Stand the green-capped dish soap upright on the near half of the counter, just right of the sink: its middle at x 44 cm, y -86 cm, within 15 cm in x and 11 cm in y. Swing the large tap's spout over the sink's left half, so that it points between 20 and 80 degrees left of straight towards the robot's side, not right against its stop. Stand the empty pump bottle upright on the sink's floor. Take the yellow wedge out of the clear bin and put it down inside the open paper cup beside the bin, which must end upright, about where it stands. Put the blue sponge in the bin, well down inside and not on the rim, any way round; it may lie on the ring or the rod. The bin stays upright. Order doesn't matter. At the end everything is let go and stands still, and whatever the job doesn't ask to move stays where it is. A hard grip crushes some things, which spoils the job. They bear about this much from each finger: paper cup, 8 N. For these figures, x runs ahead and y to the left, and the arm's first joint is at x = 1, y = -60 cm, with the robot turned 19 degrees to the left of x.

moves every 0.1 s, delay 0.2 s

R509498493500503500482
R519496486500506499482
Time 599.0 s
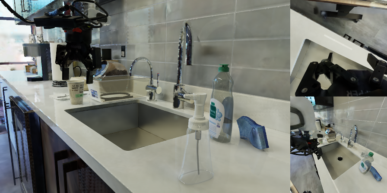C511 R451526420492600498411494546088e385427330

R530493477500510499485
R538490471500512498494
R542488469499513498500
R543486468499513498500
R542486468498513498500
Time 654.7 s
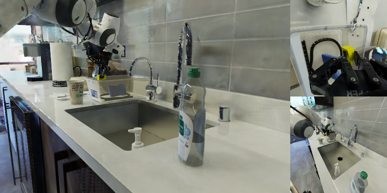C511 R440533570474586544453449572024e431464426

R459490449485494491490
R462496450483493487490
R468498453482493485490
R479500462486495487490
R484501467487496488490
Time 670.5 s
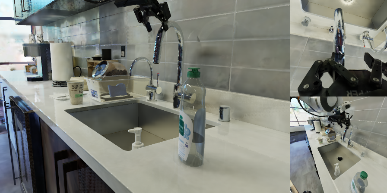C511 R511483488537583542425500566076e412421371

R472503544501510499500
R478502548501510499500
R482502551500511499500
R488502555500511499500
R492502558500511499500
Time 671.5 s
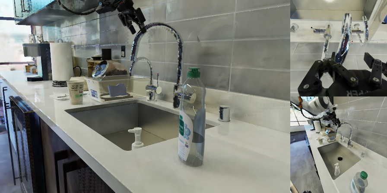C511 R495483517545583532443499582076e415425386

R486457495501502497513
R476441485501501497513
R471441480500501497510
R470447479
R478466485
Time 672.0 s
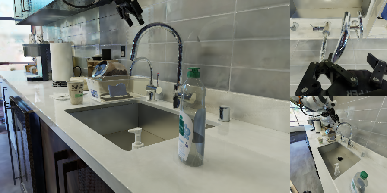C511 R492472517546583532445499584088e415425387

R487482491
R494495497
R498502500
R498503501
R498503502
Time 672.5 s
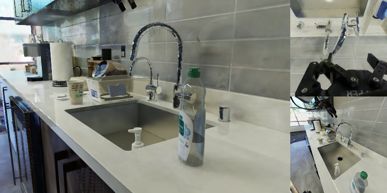C511 R485460512548582532446499584088e411423381

R498503502
R498503502
R499502502
R500502501
hold
R503500500
R503499500
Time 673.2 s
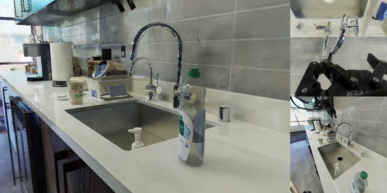C511 R484461513547582531445500584088e411423381

R502499500
hold
hold
hold
hold
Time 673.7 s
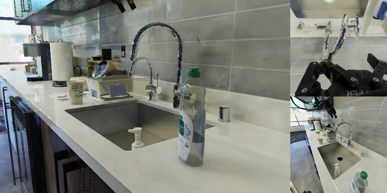C511 R485461513548582531446500584088e411423381

hold
hold
hold
hold
hold
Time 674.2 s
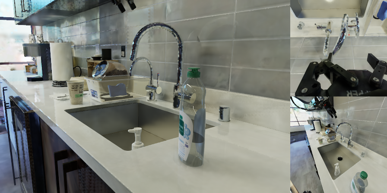C511 R485461513548582531446500584088e411423381

hold
hold
hold
hold
hold
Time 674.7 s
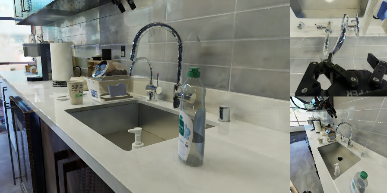C511 R485461513548582531446500584088e411423381

hold
hold
hold
hold
hold
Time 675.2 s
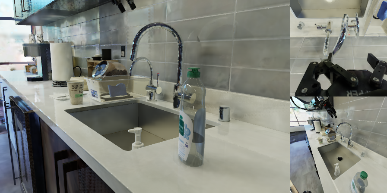C511 R485461513548582531446500584088e411423381

done
